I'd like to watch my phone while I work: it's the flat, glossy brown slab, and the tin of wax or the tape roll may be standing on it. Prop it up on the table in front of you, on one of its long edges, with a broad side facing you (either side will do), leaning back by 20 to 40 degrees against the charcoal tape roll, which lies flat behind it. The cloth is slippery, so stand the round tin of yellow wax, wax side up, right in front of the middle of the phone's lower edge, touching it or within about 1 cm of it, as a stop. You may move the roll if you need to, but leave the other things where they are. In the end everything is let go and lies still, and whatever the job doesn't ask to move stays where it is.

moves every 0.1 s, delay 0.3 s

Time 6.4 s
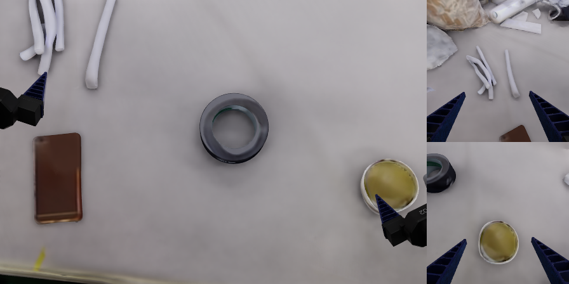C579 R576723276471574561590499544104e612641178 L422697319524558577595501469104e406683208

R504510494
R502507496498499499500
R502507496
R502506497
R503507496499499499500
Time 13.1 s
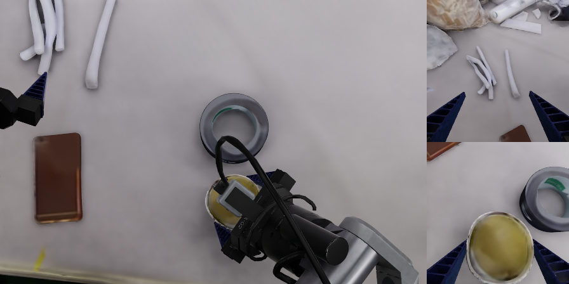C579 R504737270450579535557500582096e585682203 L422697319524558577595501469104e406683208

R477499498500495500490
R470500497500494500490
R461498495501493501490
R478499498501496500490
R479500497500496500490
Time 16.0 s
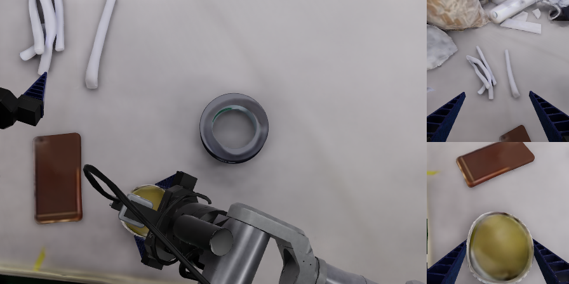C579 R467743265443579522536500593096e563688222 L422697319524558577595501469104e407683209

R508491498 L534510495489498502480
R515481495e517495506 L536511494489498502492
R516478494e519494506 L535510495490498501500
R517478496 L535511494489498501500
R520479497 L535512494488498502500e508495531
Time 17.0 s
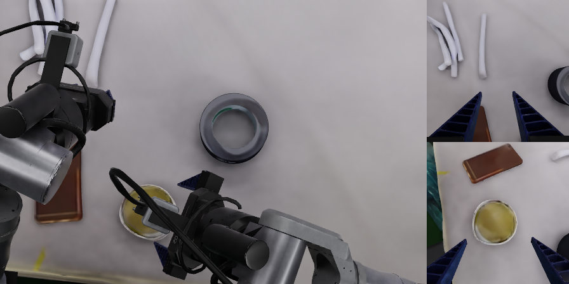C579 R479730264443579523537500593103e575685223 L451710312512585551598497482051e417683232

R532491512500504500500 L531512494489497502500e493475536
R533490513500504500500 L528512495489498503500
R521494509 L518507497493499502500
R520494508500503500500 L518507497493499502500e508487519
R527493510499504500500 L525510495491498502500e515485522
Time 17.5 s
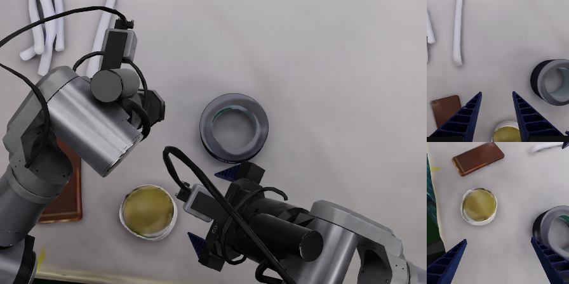C579 R494724268444579526542500591103e587679221 L467717308507594533599496489051e423677247

R534492514500505500500 L530512495490497502500
R521495509 L519508496493498501500
R522496508500503500500 L517508496493498501500
R528493510499503500500 L522512495491498502500e517484517
R535492514500504499500 L527514494490498502500e520480519
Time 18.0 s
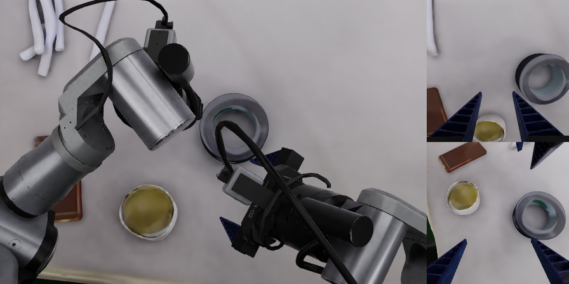C579 R507720273446579529547500588103e597672219 L479721305504598519600498493051e431671256

R523495510500503500500e510490492 L513508500495498502500
R523496509500503500500 L511511498496498501500
R529494511499504500500 L512516497496499501500
R533494514500505499500 L513518497495499501500e512488509
R523496510500504499500 L508512499497499501500e505486510
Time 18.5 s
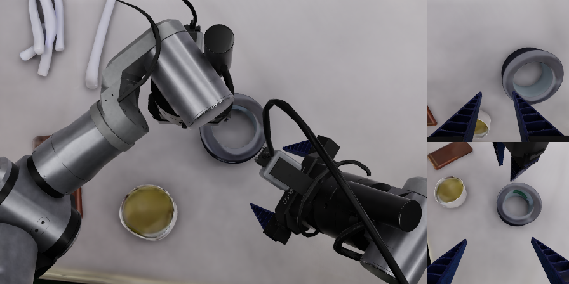C579 R519717278447578532551500586103e604665216 L489727303501600506600499497051e440665262

R519497506 L500504503
R518496506500502500500
R518497507
R514498505499502500500 Le495489507
R512499504 Le494486509
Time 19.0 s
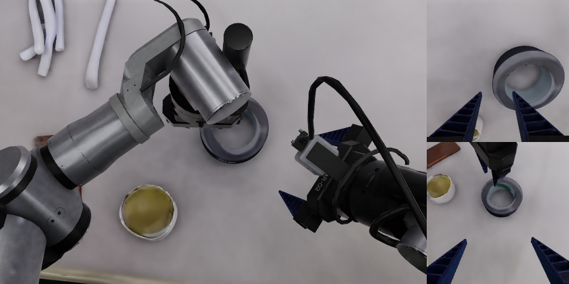C579 R531714283449579534555500583103e610659213 L493732302500600500600500498051e443662265

R510499503 L497500503
R508499502500502500500
R507500502 L500501498
R506500501 Le495489507
R507499502 Le495487507
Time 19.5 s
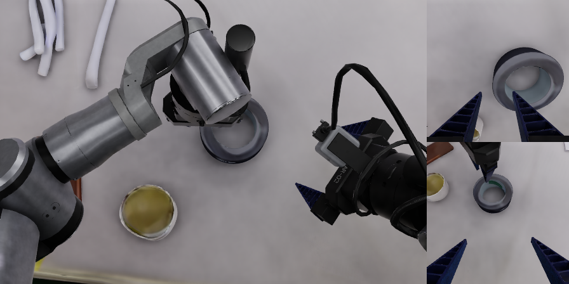C579 R537712285449579535557500582103e612655211 L493732302500600501600500498051e442659266

R507499502 L498499502
R505500501
R502501500
hold
hold
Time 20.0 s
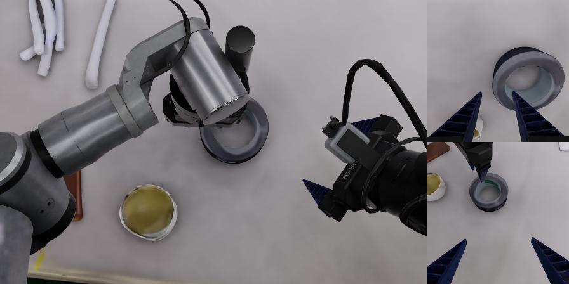C579 R540712287450579536558500581103e613653211 L493732302500600501600500498051e441657268

hold
hold
hold
hold
L501502501
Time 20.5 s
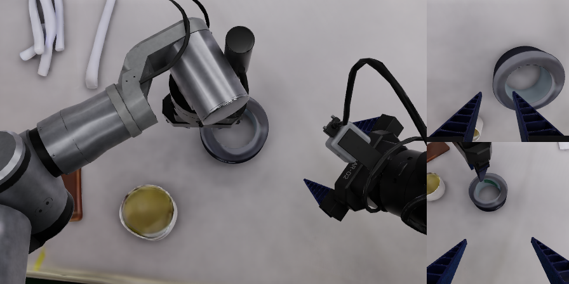C579 R540712287450579536558500581103e613653211 L493733302500600501600500498051e441657268

L502504502
L502506502
L501505502
L500505501
L500506500e501495503
L500507499e501495503
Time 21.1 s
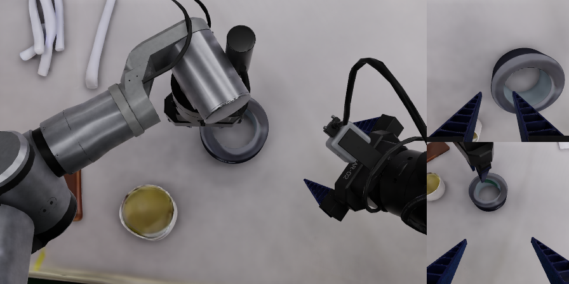C579 R540712287450579536558500581103e613653211 L494734303500600501600500498051e442657268

L498506501
L499506500
L500507500
L499508499
L499508498
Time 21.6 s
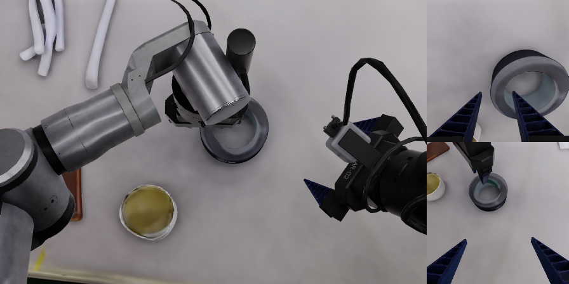C579 R540712287450579536558500581103e613653211 L494737303500600501600500498051e442656269

L499508499
L500508499
L499508498
L499506498
L499504499499500500460
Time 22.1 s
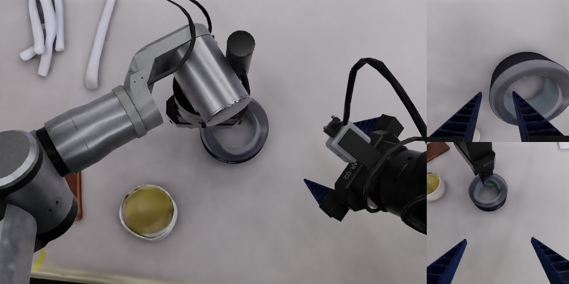C579 R540712287450579536558500581103e613653211 L494740303500600501600500498051e443657268

L500502499499500500460
L500501499499500500472
L500500499500500500486
L500500499500500500486
L500501499500500500486
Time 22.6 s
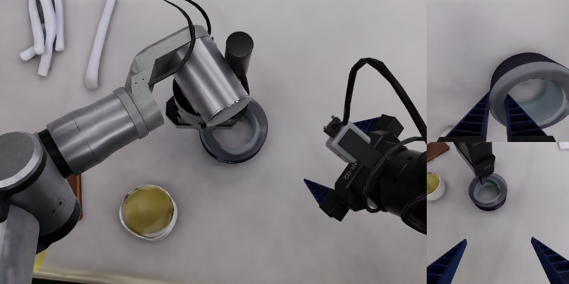C579 R540712287450579536558500581103e613653211 L494741303500600500600500498024e444657268

hold
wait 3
L492490499
L485480499
L475482500
L470490498
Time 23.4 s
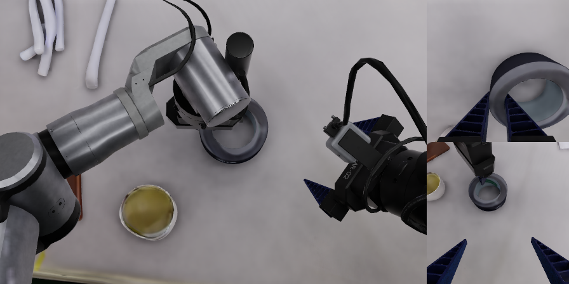C579 R540712287450579536558500581103e613653211 L493740302500600500600500498024e441657268

L471496497
L473497497
L469498497
L464499497
L480499498
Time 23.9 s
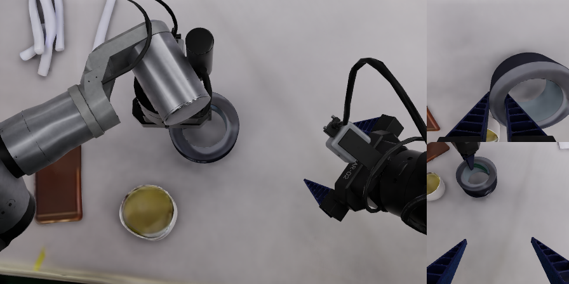C579 R540712287450579536558500581103e613653211 L480735302500600500600500499024e429656267

L480500499
L476500499
L472502498
L481501498
L487504499
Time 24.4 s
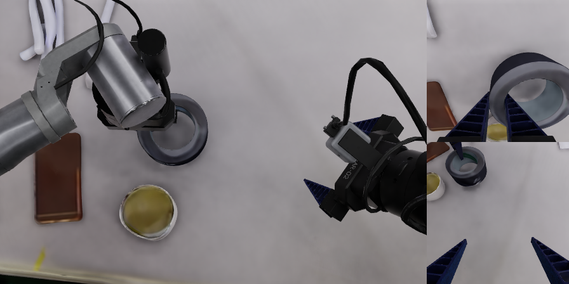C579 R540712287450579536558500581103e613653211 L465735301500600500600500498024e417655264

L491506500
L493507500
L493506500
L495505500
L495505500
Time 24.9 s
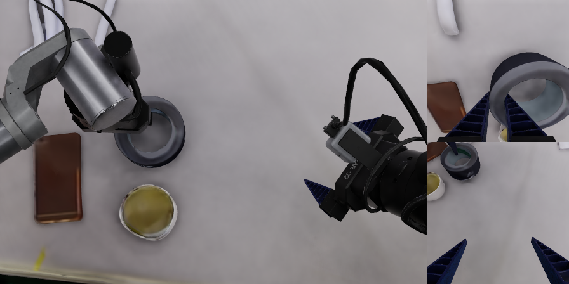C579 R540712287450579536558500581103e613653211 L457738301500600500600500498024e410655261

L495504500
L495504500
L495504500
L496503500
hold
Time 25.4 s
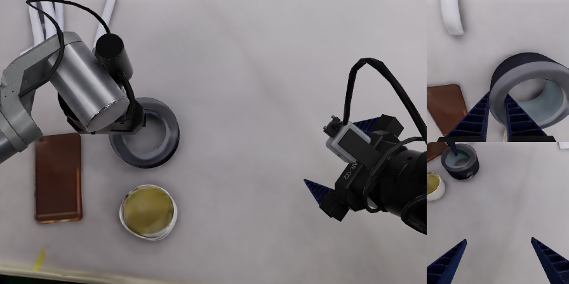C579 R540712287450579536558500581103e613653211 L454740301500600500600500498024e409655260

hold
hold
L500500500500500500519
L500500500500500500519
L500500500500500500514
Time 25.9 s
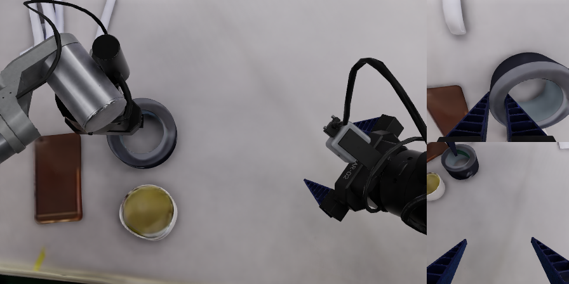C579 R540712287450579536558500581103e613653211 L453741300500600500600500498024e409656259

hold
hold
hold
hold
L499483500
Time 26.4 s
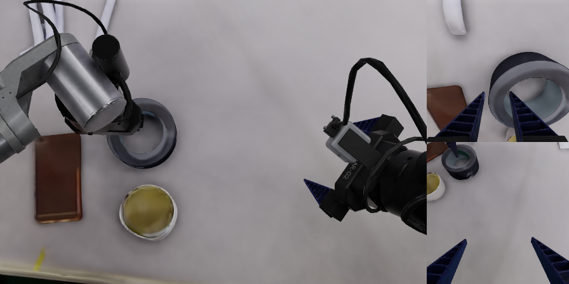C579 R540712287450579536558500581103e613653211 L453741301500600500600500498041e408655259

L499467499
L492466495501499500540
L484475487501499500540
L476487480500498500540
L474495477500498499528
L477498479500498500516
L477500479500498500506
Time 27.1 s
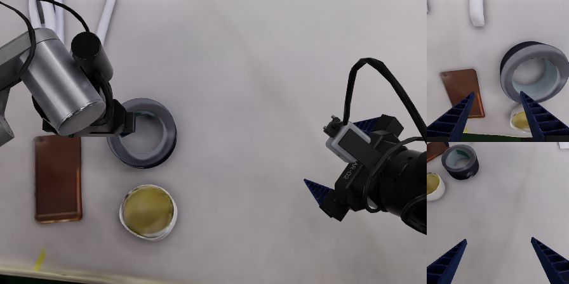C579 R540712287450579536558500581103e613653211 L447729297499600501600501500081e401650257

L476502478500498499500
L473503477499497500500
L479509481
L485515486500498500500
L488515488
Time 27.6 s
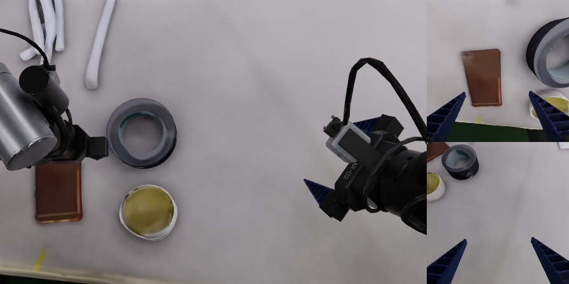C579 R540712287450579536558500581103e613653211 L434729286500600500600500504103e388645246

L493514492
L498514496
L500513498
L499510498
L499508499
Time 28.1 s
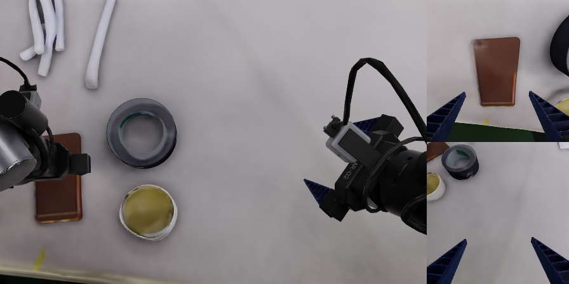C579 R540712287450579536558500581103e613653211 L427735281499600501600501507103e384645240

L500507499e502509496
L500507498e502509496
L500506499
L500506500
L500505500
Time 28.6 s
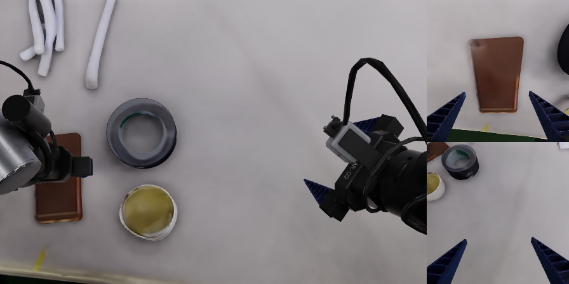C579 R540712287450579536558500581103e613653211 L427740280499600500600501507103e385648239

L500503499
hold
hold
hold
L500503500
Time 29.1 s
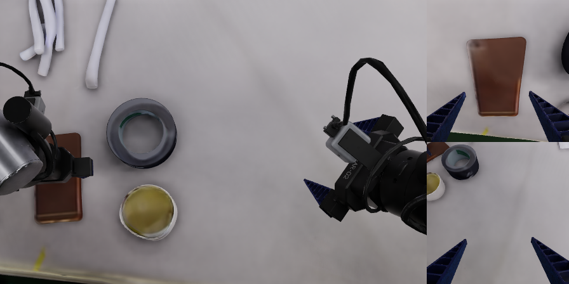C579 R540712286450579536558500581103e613653211 L427742280499600500600500507103e385649239

L500505500
L501505500
L501505500
L500506501
L500506500
L500506500
L500506500
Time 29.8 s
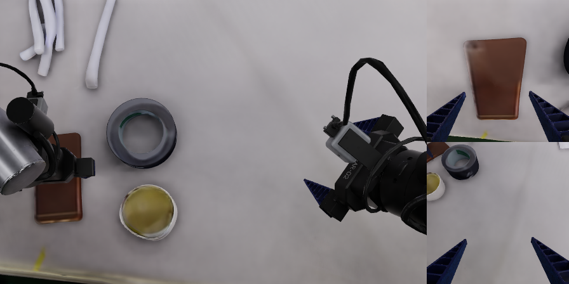C579 R540712286450579536558500581103e613653211 L427744281500600500600500507103e386651239

L500504500
L500503499
L500503500
L500504500
L500504500
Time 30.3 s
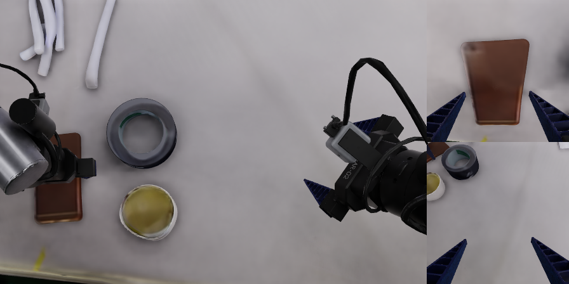C579 R540712286450579536558500581103e613653211 L427746281499600500600500507103e387652239

L500500500
hold
L500499500
L500499500
L500499500
L500499500500500500467
L500499500500500500467
L500499500500500500480
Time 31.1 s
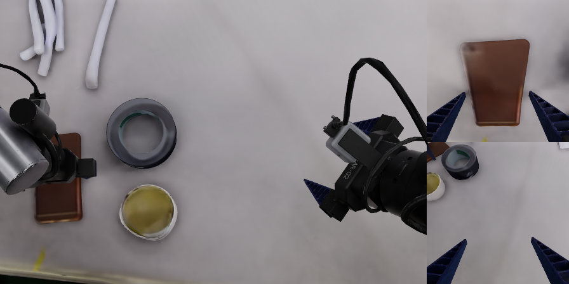C579 R540712286450579536558500581103e613653211 L427747281500600500600500507103e387652239

L500499500500500500484
L500499500500500500484
L500499500500500500484
L501485501
L503470502
L504469506
L509471507504497496490
